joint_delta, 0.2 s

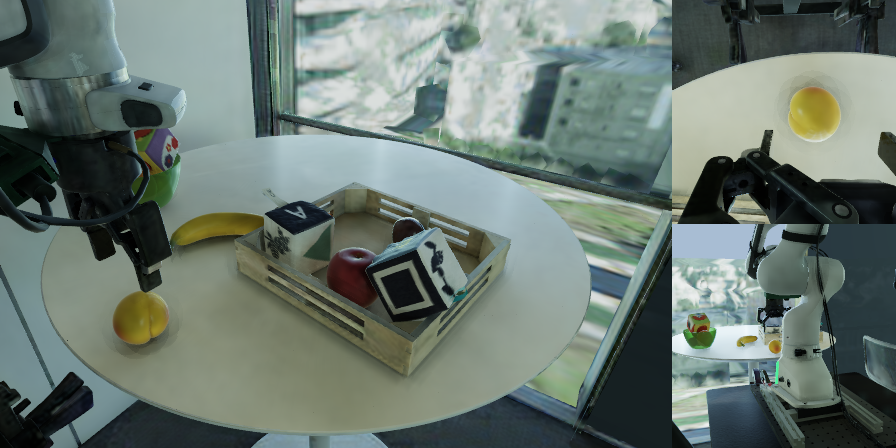R joints -3 -18 0 -166 0 149 1, 347 -16 93, 1 0 -100, 3 100 0, 88. Camera 159 -417 382, 72 48 -50, 57 -82 3

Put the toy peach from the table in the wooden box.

R500584500500500576500500
